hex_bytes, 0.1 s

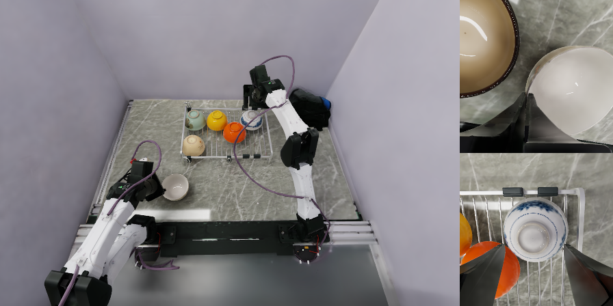R 131 697 677, -4 78 62, 100 2 4, 71. L -268 784 280, -1 88 47, 88 -21 42, 5. Camera 855, 2 86 51, 100 -2 0

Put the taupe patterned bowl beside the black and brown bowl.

7FA7FF8018008008002BE7FB7FA815800800800FFF
